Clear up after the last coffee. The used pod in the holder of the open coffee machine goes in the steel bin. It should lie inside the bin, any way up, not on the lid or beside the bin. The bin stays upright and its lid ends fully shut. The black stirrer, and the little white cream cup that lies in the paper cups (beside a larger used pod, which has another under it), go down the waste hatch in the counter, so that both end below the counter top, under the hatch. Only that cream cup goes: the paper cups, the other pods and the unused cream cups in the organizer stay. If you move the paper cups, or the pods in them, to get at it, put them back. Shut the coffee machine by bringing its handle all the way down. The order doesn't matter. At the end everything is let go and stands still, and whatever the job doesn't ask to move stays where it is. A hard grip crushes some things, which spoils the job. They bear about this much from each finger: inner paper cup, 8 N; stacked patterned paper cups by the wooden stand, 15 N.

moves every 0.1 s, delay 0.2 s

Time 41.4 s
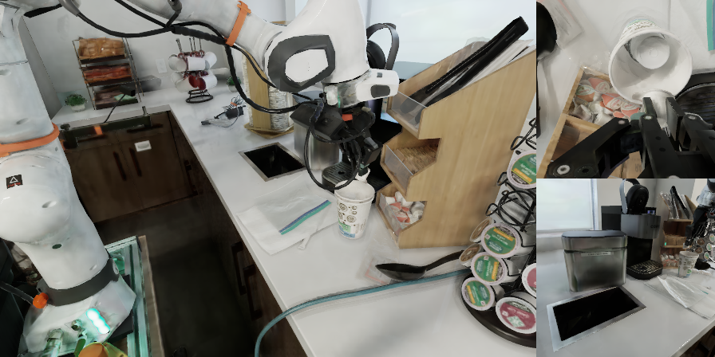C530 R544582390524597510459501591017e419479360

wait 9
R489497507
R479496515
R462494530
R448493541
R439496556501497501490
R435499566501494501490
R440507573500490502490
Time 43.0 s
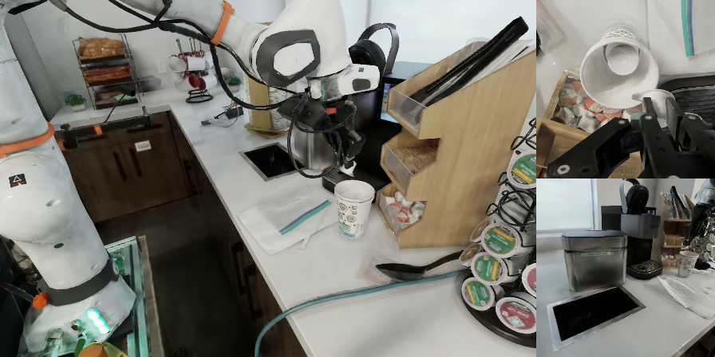C530 R534581401523597510457501590017e414478359

R447515577500488502490
R456521579499486502490
R462525581498485502490
R468528583498484502490
R472529587498484502490
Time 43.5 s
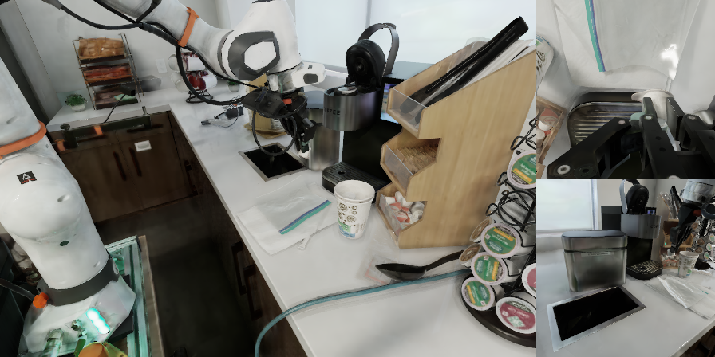C530 R510584433518598513441501581017e410477362

R476531589499485502490
R478534591499486502490
R484541582500488503490
R489547573501491503490
R496554561501494502490
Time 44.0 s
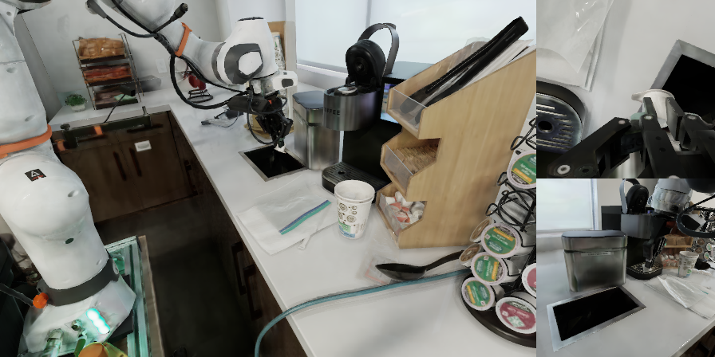C530 R497594462513598512426502567017e415481375

R500558553502497502490
R503562545
R504563540503500501490
R505555534503501501490
R505546529503502501490
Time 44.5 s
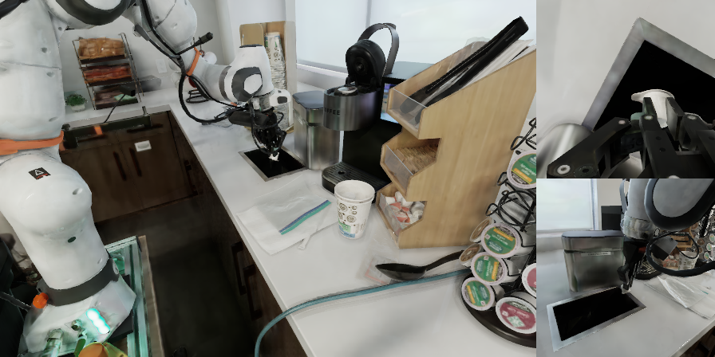C530 R494611476511599511422502562017e422488387

R506530522503502500530
R505517517503502500530
R505509513503502500529
R504506511503502500519
R503506509503502500509
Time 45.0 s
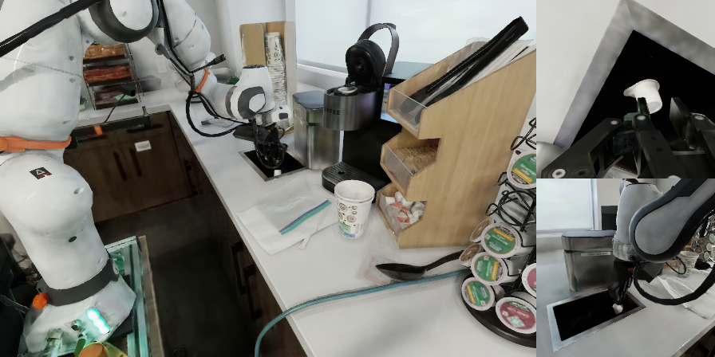C530 R495621481511599511422502562042e427494395

R503507508503502501500
R502507507503501501500
R501506506
R501504504
R501501502
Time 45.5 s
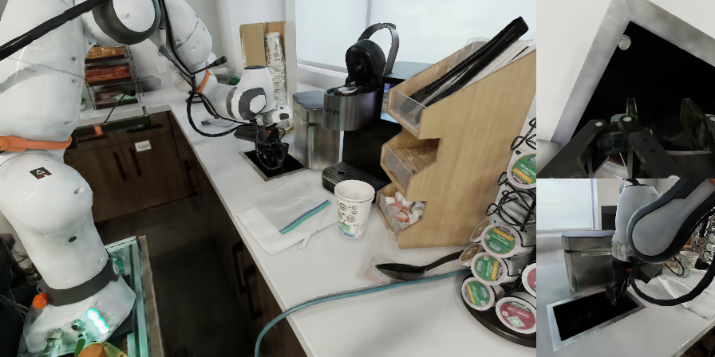C530 R495622482511598513423500564046e427495395

hold
R501498499
R500498498
R500499498
R499499498
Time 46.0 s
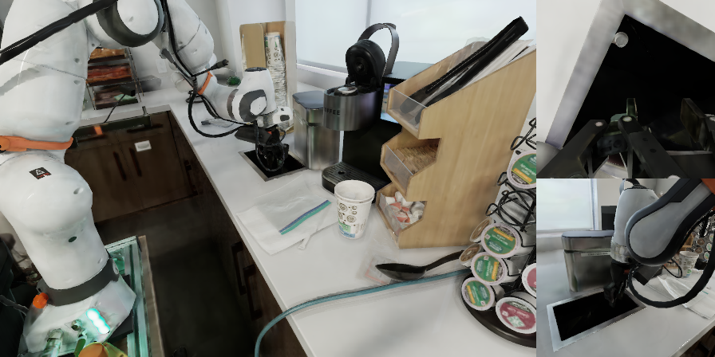C530 R496623483511598514423500564046e428496396

R499499498
R498499498
R498499498
R498499498
R499499498
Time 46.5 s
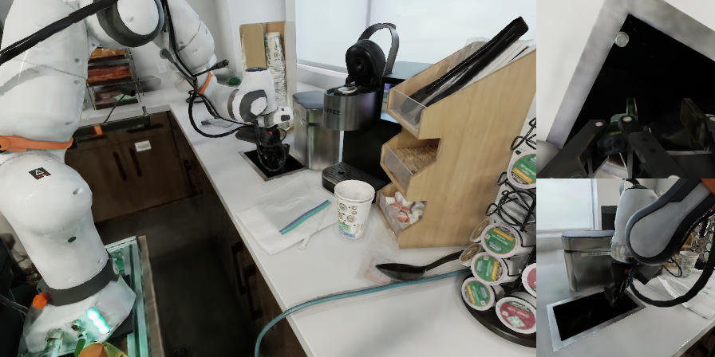C530 R496623483511598514422499563046e428496396

R499499498
R499499498
R499499498
R499499498
R499499498
R499499498
R499499498
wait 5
R502489503502504496460
R504478506505509493460
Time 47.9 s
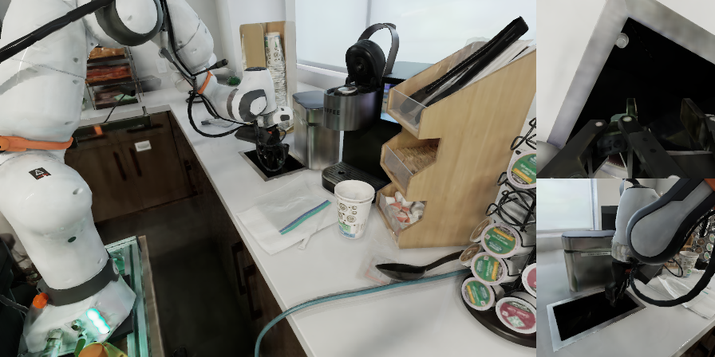C530 R495622483511598514423499563046e427495395

R507458511510516487460
R508442514513522482468
R509430515515524479478
R508425515517524479489
R510429513516519481500
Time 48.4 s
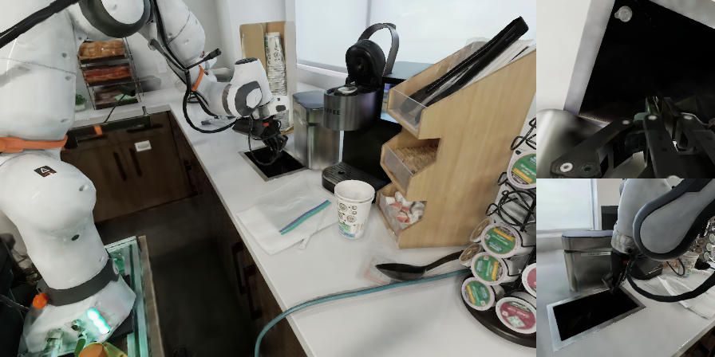C530 R501605488532592523437503577001e421490392

R513435511514515484500
R517442510512510486500
R521446510510506487500
R519456510508504489500
R516464511506502491500
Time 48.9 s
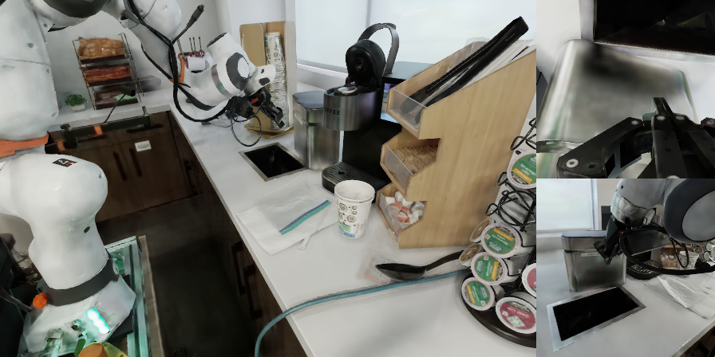C530 R506582490552580530449501586000e413485387

R510477511504501493500
R506487511503501495500
R503494510502501496500
R502496510502500497500
R502496510501500497500
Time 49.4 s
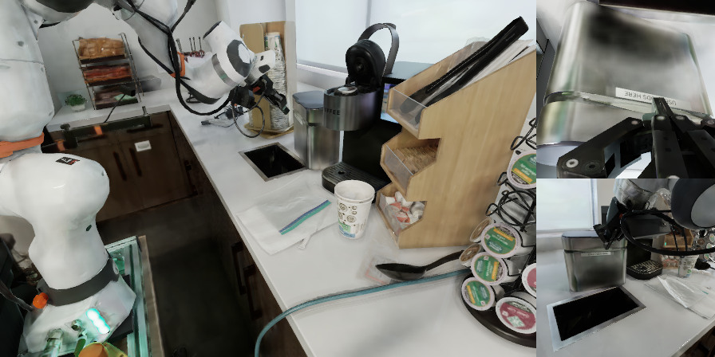C530 R509575491556577531451500587000e412483384

R502497510
R502498509
R503499507
R503501505
R503502503
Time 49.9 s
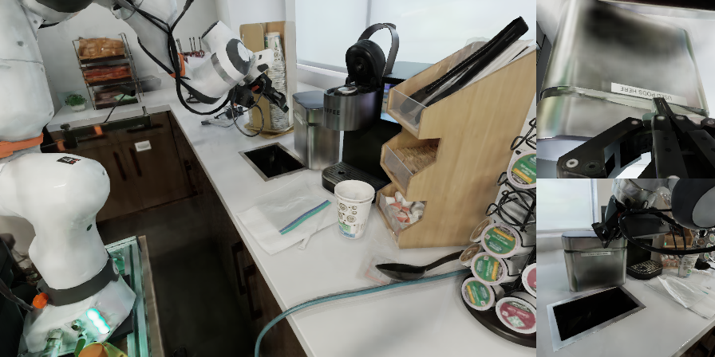C530 R509574493558575532451501587000e412484385

R502501502
R501501500
hold
hold
hold
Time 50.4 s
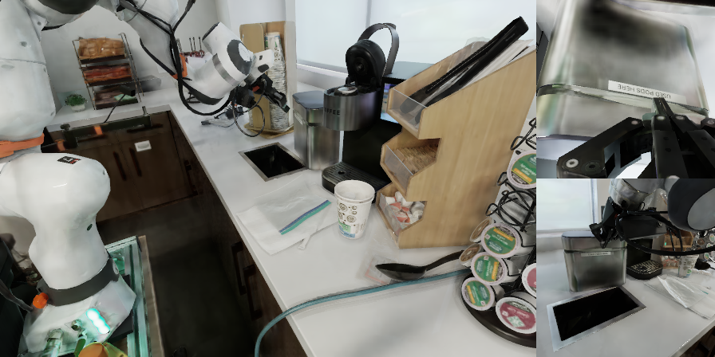C530 R510574494558575532451501587000e412484387

R504500502
R510500505501500500500
R513500506
R515501506
R515503505
R514503505
R510503505
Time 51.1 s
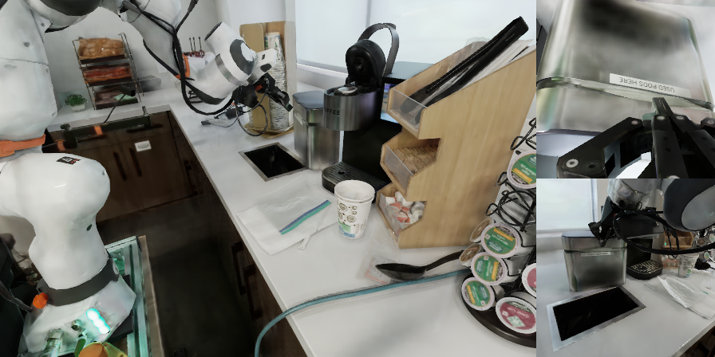C530 R514574495560574532452500588000e413485388

R506502504
R503502503
R501501502
R501496501
R501492501
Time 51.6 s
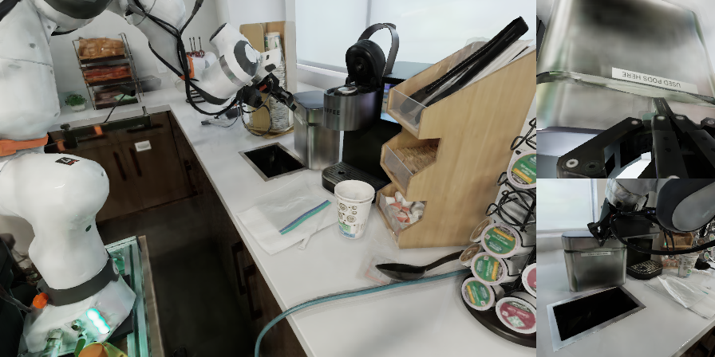C530 R516574495560573532452500588000e414486390

R501487501
R500485499
R502481498
R504477497
R510467497499500499500
